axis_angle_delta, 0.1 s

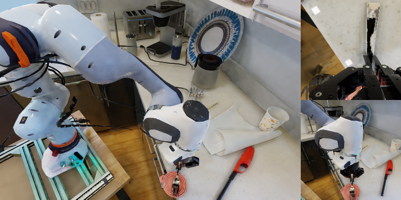R 295 -450 18, 0 0 -100, 56 -83 0, 9. Camera 38 -571 658, 46 53 -71, 75 -66 0

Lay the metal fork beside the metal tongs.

position: 0.1 0.0 0.0; rotation: 0.75 0.63 -0.20 0.2; gripper: 0.0
